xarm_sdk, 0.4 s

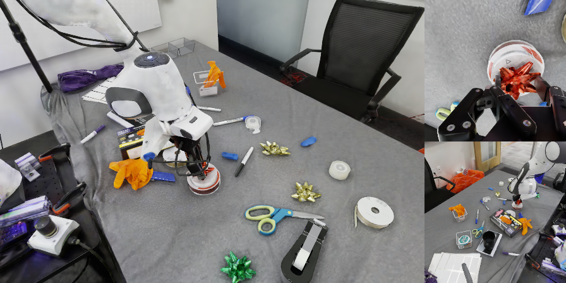R 499 -292 65, 17 -11 -98, 51 86 -1, 55. Camera 269 -722 611, 40 62 -67, 81 -58 -6
arm.set_servo_cartesian([498.7, -291.6, 65.4, -179.3, 11.6, 149.2])
arm.set_gripper_position(526)

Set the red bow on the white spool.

arm.set_servo_cartesian([502.0, -292.7, 64.6, -179.9, 11.9, 149.9])
arm.set_gripper_position(791)
